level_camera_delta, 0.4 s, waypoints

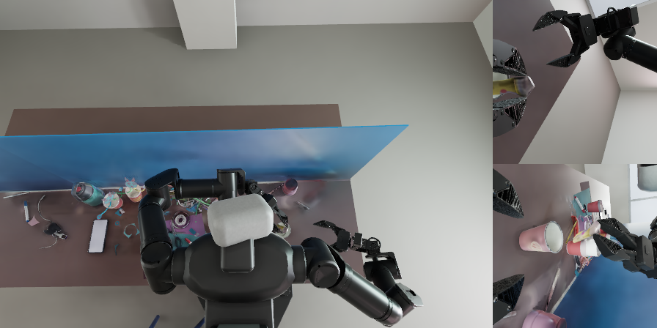R 281 1271 158, -91 31 28, 30 0 95, 77. L 145 1192 168, 59 54 -60, -72 0 -70, 29. Camera 1380, -1 93 36, 100 1 0

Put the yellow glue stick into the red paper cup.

R500500500500500500501 L518515495496497497494
